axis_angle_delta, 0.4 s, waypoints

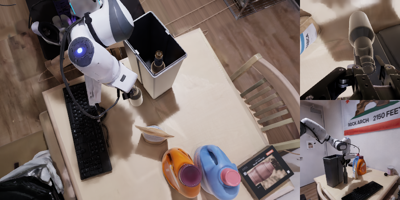R 616 24 233, 5 26 -96, -98 21 1, 28. Camera 897 -20 1023, -25 11 -96, 42 91 -1

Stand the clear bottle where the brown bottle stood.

position: -0.3 -0.1 -1.6; rotation: -0.50 -0.71 0.49 2.2; gripper: 0.0
